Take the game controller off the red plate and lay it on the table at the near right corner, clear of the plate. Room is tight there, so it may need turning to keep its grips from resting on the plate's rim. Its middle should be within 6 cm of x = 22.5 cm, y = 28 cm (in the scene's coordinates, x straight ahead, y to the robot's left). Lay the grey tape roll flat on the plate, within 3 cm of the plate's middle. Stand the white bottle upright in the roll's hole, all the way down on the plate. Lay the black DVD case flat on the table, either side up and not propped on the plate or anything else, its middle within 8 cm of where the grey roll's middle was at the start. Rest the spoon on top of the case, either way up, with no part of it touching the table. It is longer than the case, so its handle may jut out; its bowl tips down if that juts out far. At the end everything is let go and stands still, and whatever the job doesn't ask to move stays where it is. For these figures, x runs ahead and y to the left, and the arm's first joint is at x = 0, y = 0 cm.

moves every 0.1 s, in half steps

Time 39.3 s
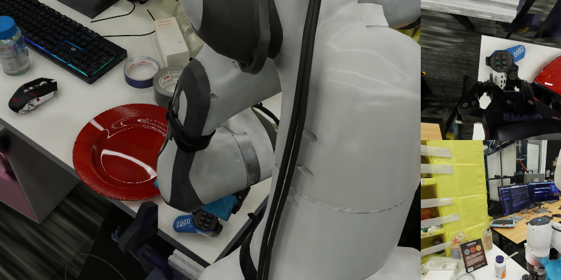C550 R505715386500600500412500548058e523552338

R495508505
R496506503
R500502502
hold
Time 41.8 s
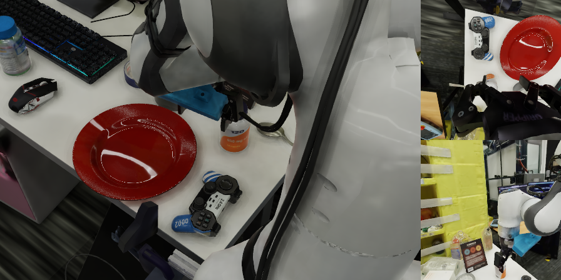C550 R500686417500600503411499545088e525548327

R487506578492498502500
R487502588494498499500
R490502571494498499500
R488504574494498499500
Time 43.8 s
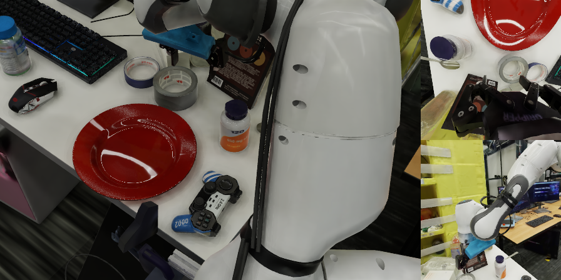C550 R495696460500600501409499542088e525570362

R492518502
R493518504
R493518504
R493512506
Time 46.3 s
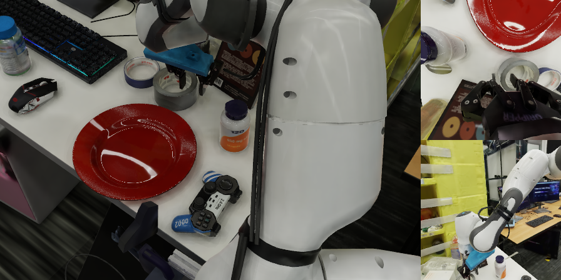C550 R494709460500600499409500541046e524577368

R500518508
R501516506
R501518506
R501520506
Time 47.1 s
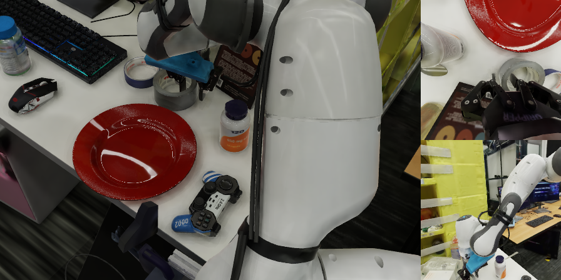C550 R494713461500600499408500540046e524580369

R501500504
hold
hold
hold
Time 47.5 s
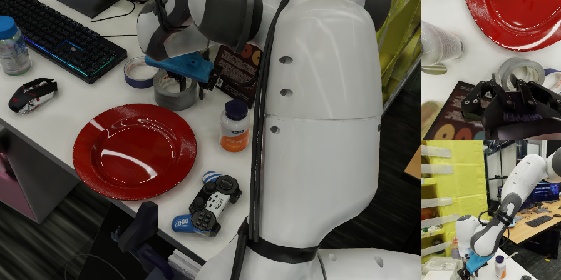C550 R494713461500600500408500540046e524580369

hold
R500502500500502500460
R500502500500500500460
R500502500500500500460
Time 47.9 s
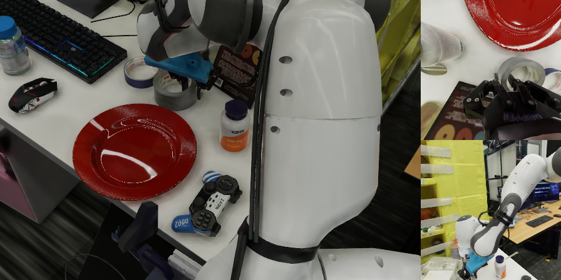C550 R494713461500600500409500540030e524580369

R500500500500500500466
R500500500500500500476
R500500500500500500485
R500500500500500500485
R500498500500500500485
R500486500
R500472500
R500454498
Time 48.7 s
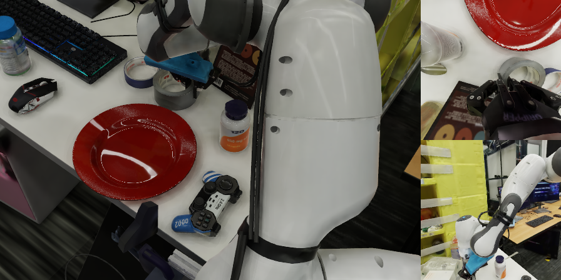C550 R494713462500600501409500540016e524580369

R500438498
R501428494
R502426487
R499442484
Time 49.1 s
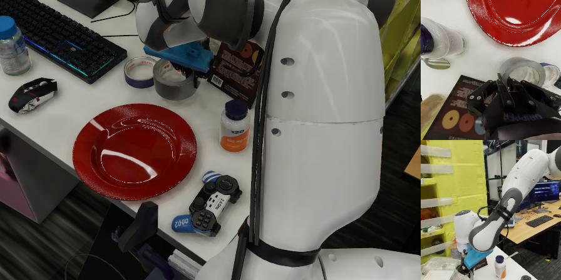C550 R494706464501600503409500540016e524577367

R498460480494500501490
R496474478495500503490
R495482476493500504490
R495484476493500504490
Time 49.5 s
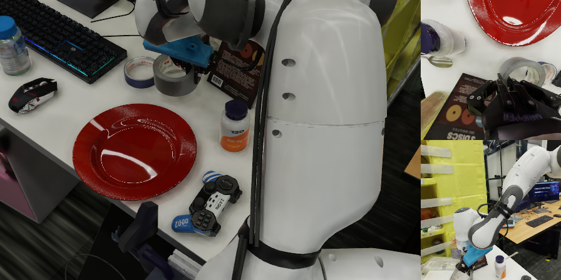C550 R494704464502600502409501540016e524576366

R496484478495500503490
R496484482
R499486486
R504490489
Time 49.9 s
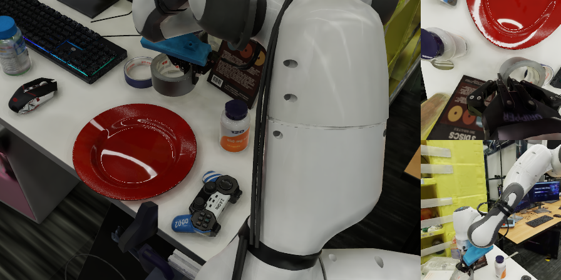C550 R493702462501600500409500541016e524575366

R505496493
R504500497
hold
hold
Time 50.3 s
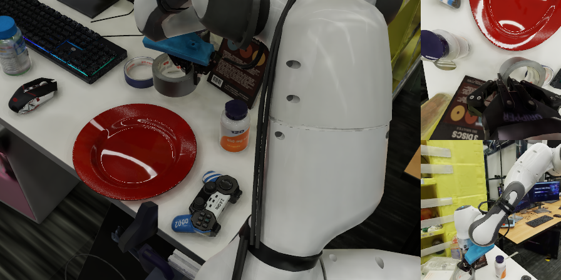C550 R494701461500600500409500540016e525574365

R496502503
R496502503
R499502504
R499502504
R499502504
R499502504
R499502504
R494502489
R487502474
R475502448
R466500423
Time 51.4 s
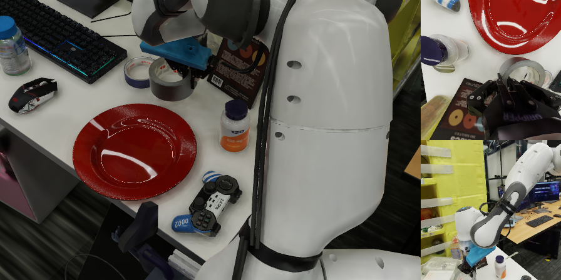C550 R492703458500600499408500539016e524573364

R464494411
R462490404
R464488401
R468488400
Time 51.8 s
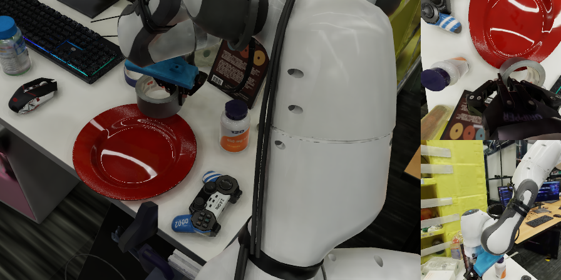C550 R485703445499600499408500538016e522568359

R467488398
R467490398
R467488398
R466494401
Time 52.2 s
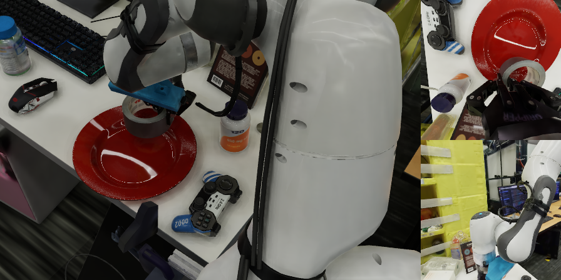C550 R480704431500600499408500538016e520562353

R469496406
R471500416
R478498433
R487508454
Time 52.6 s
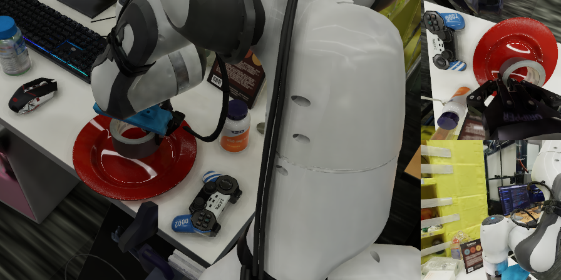C550 R475705419500600499408500539016e518559348

R493516473
R495520485
R496522491
R497524496
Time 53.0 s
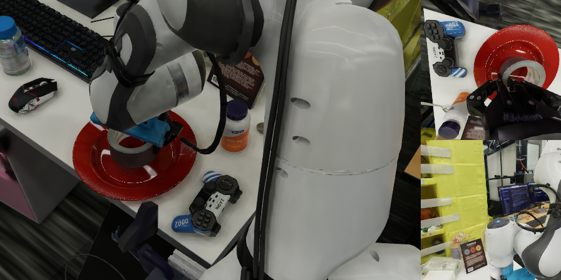C550 R474707416499600499408500540016e517559348

R496526499
R496526503
R497528505
R497526507
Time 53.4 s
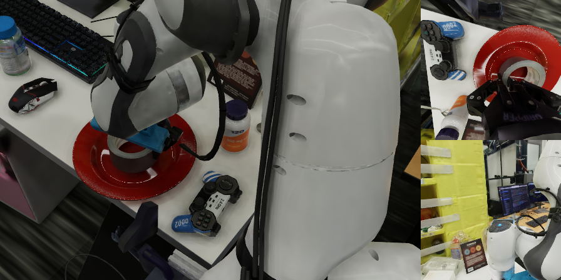C550 R474710415499600499408500540016e517560349

R500520508
R498514509
R498510509
R496508511
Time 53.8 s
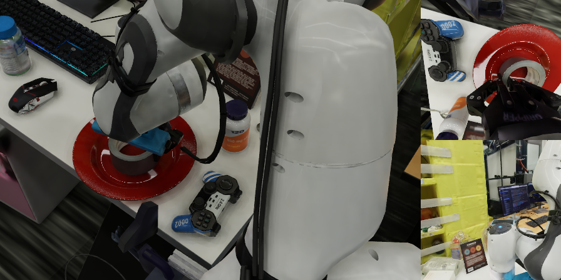C550 R474711414499600498408500540016e516561350

R496506509
R496506509
R496506509
R497506507
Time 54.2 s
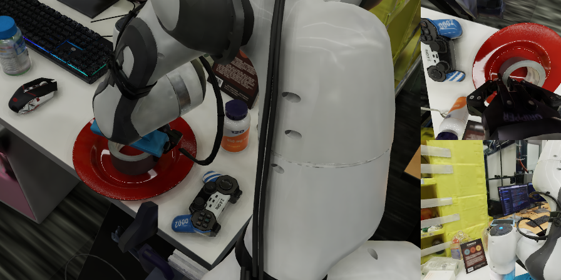C550 R474712415500600500408500540016e516561350

R497504507
R499502506
R499500504
hold
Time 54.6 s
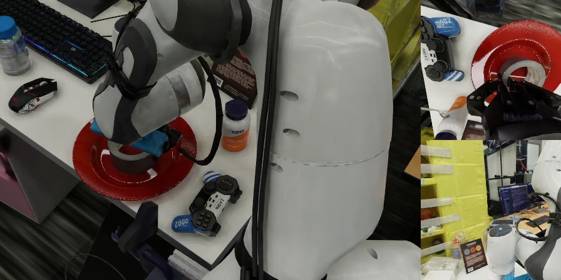C550 R474712416500600501409500540016e516562351

hold
hold
hold
R502500498498500500540
R502500498498500500540
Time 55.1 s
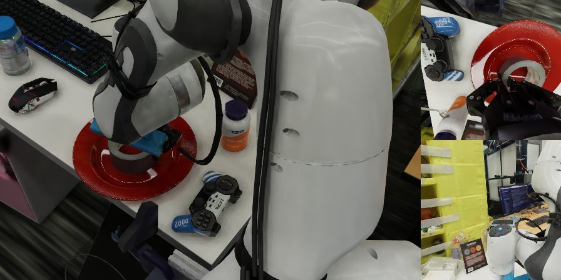C550 R474712416500600501409500540022e516562351

R502500498498500500540
R502500498498500500540
R504482497498500500540
R504464497498500500540
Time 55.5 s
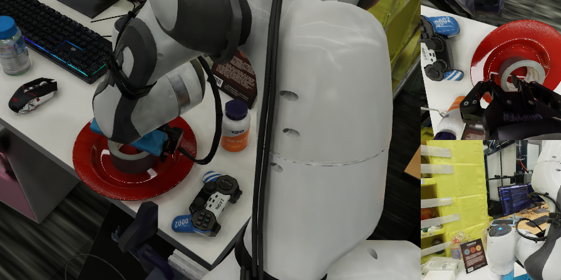C550 R474712416500600501409500541056e516561350

R523424503498496500536
R544388507498492500528
R579372517498486500519
R606374521500480498510
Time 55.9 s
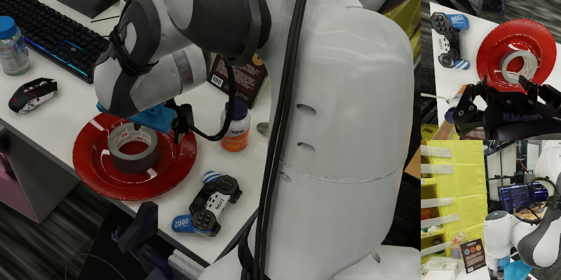C550 R479699421500600500407500537087e520556344

R626388519500476498500
R632404516498474500500
R631414512498474500500
R629416513498474502500
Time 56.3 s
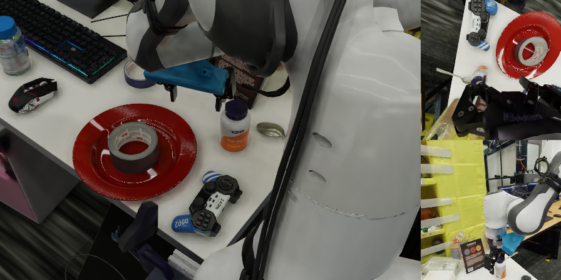C550 R499685427501600501403501526088e525551335

R608446509498474502500
R583470506498476502500
R558494503498478502500
R541504502496480503500
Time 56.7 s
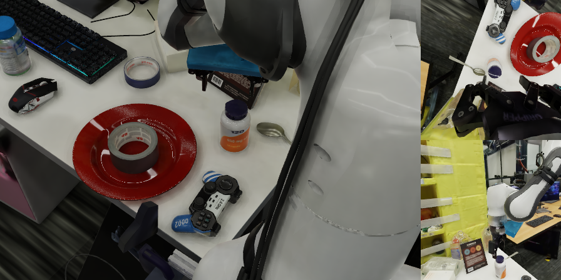C550 R513680429501600501401501515088e528549332

R531508502496484503500
R520506500496490503500
R510512500496492503500
R504514501498494502500
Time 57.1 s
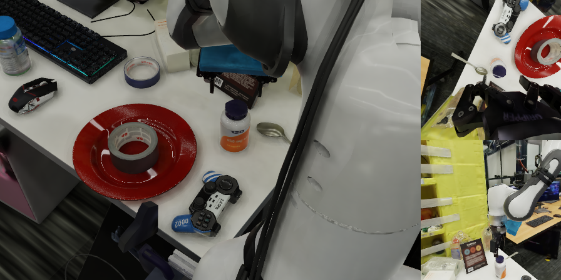C550 R516682429501600500401501511088e529550333

R502518502498494502500
R503520504498494502500
R505522505500494502500
R506522507502494502500
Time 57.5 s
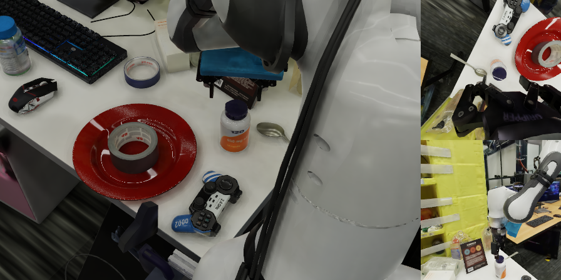C550 R516684429501600499400501509088e529550334

R506516507502494502500
R506512507502494502500
R507506507
R507502507
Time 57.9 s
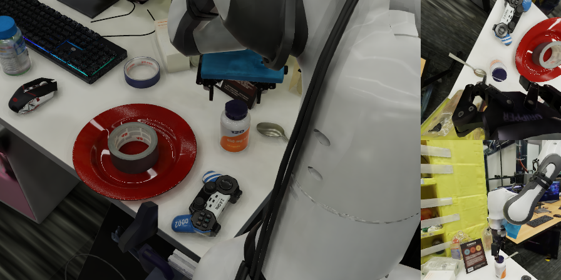C550 R516686429500600499400501508088e529551335

R507502507
R507502507
R505502505
R503502504
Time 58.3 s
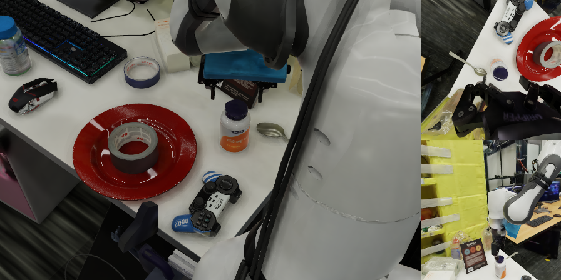C550 R517686430500600500400500507088e530551335

hold
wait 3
R500516500
R500532500
R500554500
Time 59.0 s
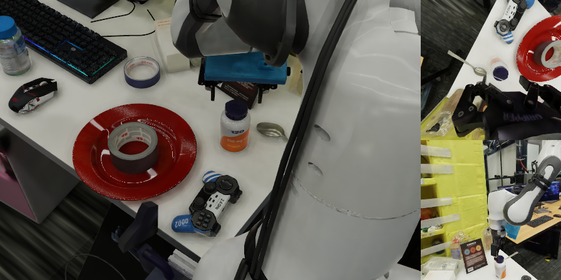C550 R516688430500600500400500506088e530552337

R502564500
R502564500
R502556498
R500544500
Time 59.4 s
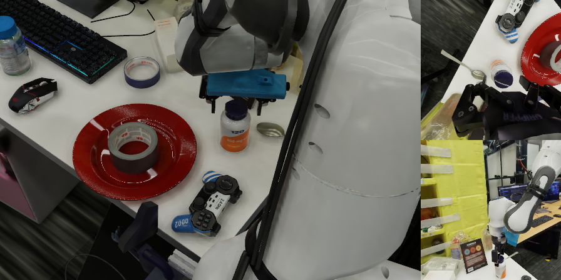C550 R517697430499600500400499505088e531555343

R500530500
R498522500
R498518502
R498518502
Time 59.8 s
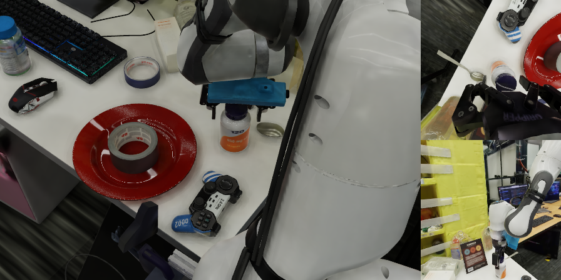C550 R517701430499600500400499505088e532557346

R498520502
R496520503
R496516503
R496510503
